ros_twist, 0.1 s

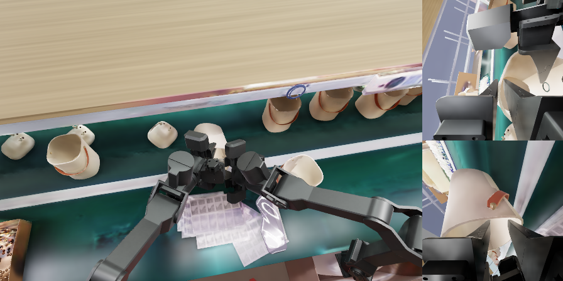R 334 26 118, 64 51 -57, -69 6 -72, 25. L 368 43 185, 72 -62 -33, -45 -4 -89, 6. Camera 55 101 822, 46 -8 -88, -17 -99 0

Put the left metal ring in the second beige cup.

right_twist: {linear: {x: 0.000, y: 0.000, z: 0.000}, angular: {x: 0.00, y: 0.00, z: 0.00}}
right_gripper: {position: 0.025}
left_twist: {linear: {x: 0.000, y: 0.000, z: 0.000}, angular: {x: 0.00, y: 0.00, z: 0.00}}
left_gripper: {position: 0.000}
